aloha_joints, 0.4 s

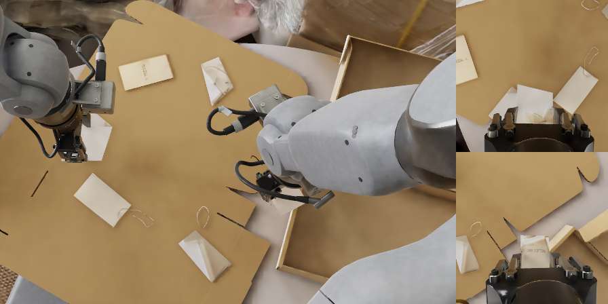R joints 39 68 -128 98 113 -23 8, 382 -192 104, 1 0 -100, 77 -64 1, 42. L joints -29 -68 118 -98 -91 30 -8, 348 141 70, 1 -3 -100, -94 -33 0, 55. Camera 147 -187 1118, 25 9 -96, 35 -94 0
[-0.513, -1.194, 2.057, -1.716, -1.587, 0.517, -0.135, 0.63, 0.674, 1.183, -2.239, 1.709, 1.967, -0.409, 0.145, 0.48]

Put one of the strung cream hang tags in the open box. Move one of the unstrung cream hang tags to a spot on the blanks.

[-0.556, -1.359, 2.101, -1.543, -1.361, 0.461, 0.140, 0.55, 0.713, 1.138, -2.336, 1.747, 1.836, -0.356, 0.078, 0.40]
